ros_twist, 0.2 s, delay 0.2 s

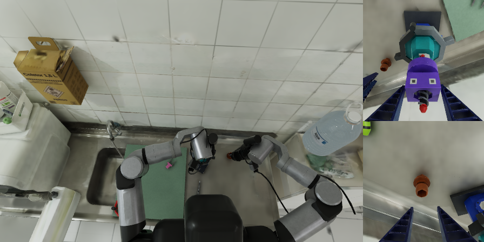R 428 -239 101, 22 15 -97, -54 84 1, 39. L 422 -61 206, 23 -13 -97, 52 85 1, 57. Camera 58 50 1170, 48 0 -88, -2 -100 -1

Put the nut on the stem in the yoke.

right_twist: {linear: {x: 0.005, y: 0.000, z: -0.015}, angular: {x: 0.00, y: -0.01, z: -0.04}}
right_gripper: {position: 0.039}
left_twist: {linear: {x: 0.000, y: 0.000, z: 0.000}, angular: {x: 0.00, y: 0.00, z: 0.00}}
left_gripper: {position: 0.058}
